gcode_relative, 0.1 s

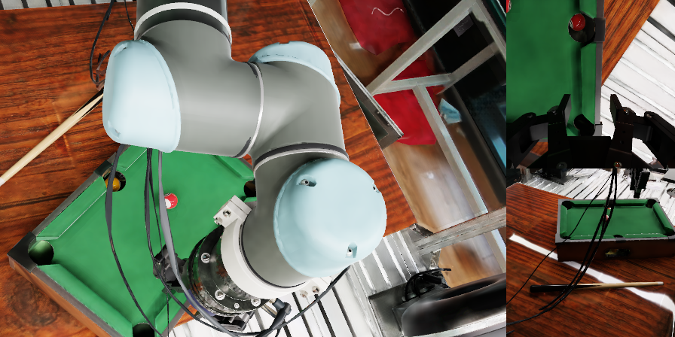R 756 -147 111, 0 0 -100, 85 53 0, 51. Camera 794 -357 762, -25 50 -83, 37 84 39

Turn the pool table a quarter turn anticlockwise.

G91 G1 X-0.1 Y-0.1 Z-1.2 A0.0 B0.0 C0.0 S51.0
